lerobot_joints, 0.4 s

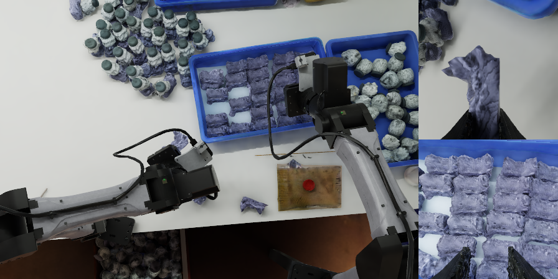R joints 25 107 86 -34 -6 -1, 434 -90 147, 47 33 -82, 48 -87 -7, 32. L joints -58 80 49 -50 -38 -14, 219 158 106, 59 23 -78, -49 -67 -56, 18. Camera 97 30 952, 20 5 -98, 26 -97 0
{"right_j1.pos": 24.8, "right_j2.pos": 107.5, "right_j3.pos": 86.0, "right_j4.pos": -33.9, "right_j5.pos": -6.1, "right_j6.pos": -1.5, "right_grip.pos": 34, "left_j1.pos": -58.2, "left_j2.pos": 80.2, "left_j3.pos": 48.8, "left_j4.pos": -50.3, "left_j5.pos": -38.4, "left_j6.pos": -13.5, "left_grip.pos": 19}

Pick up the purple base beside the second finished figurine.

{"right_j1.pos": 30.8, "right_j2.pos": 108.9, "right_j3.pos": 93.2, "right_j4.pos": -50.5, "right_j5.pos": -14.2, "right_j6.pos": 6.4, "right_grip.pos": 34, "left_j1.pos": -65.2, "left_j2.pos": 81.3, "left_j3.pos": 51.2, "left_j4.pos": -55.7, "left_j5.pos": -42.8, "left_j6.pos": -6.3, "left_grip.pos": 4}
